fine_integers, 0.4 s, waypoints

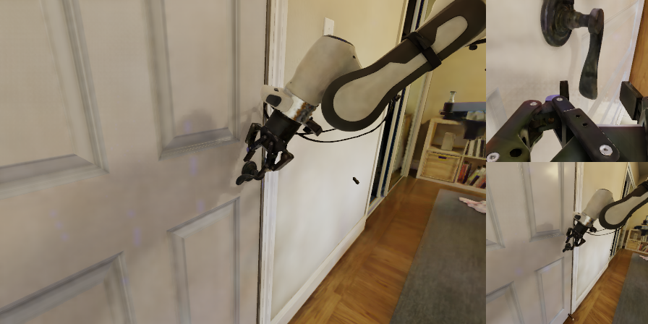R 791 64 167, 50 17 -85, -86 6 -50, 55. Camera 406 538 382, 63 -71 -32, -74 -67 0
79119,6370,16670,-18423,18622,-3305,5511

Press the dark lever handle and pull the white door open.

81631,7443,12307,-18453,18638,-3301,5507
